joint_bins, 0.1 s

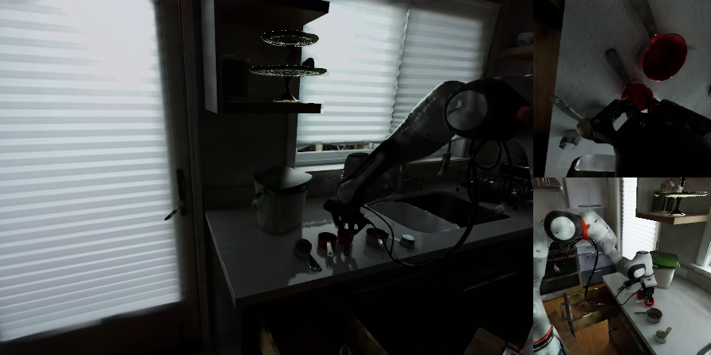R joints -7 20 -11 -122 -4 152 67, 587 -198 30, 12 -13 -98, 98 16 10, 28. Camera 54 616 537, 76 -59 -29, -61 -80 2

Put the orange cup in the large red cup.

128 127 128 128 128 125 127 142
